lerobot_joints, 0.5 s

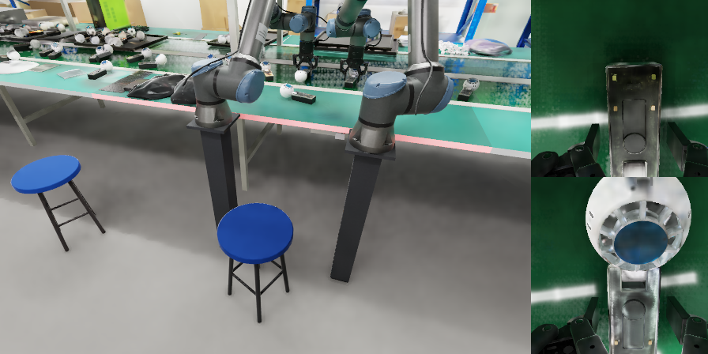R joints -66 -122 -99 -49 90 29, 618 -179 774, -1 0 -100, -11 -99 0, 63. L joints -98 -128 -88 -54 90 -5, 650 76 775, 0 0 -100, -7 -100 0, 63. Camera -962 -248 1304, 75 26 -61, 32 -95 -2
{"right_j1.pos": -66.4, "right_j2.pos": -121.7, "right_j3.pos": -99.0, "right_j4.pos": -49.4, "right_j5.pos": 90.0, "right_j6.pos": 29.3, "right_grip.pos": 72, "left_j1.pos": -98.3, "left_j2.pos": -127.9, "left_j3.pos": -88.0, "left_j4.pos": -54.3, "left_j5.pos": 90.2, "left_j6.pos": -5.3, "left_grip.pos": 72}

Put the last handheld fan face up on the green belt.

{"right_j1.pos": -65.8, "right_j2.pos": -112.8, "right_j3.pos": -98.3, "right_j4.pos": -58.6, "right_j5.pos": 90.3, "right_j6.pos": 29.9, "right_grip.pos": 100, "left_j1.pos": -98.6, "left_j2.pos": -119.7, "left_j3.pos": -87.5, "left_j4.pos": -62.6, "left_j5.pos": 90.3, "left_j6.pos": -5.6, "left_grip.pos": 100}
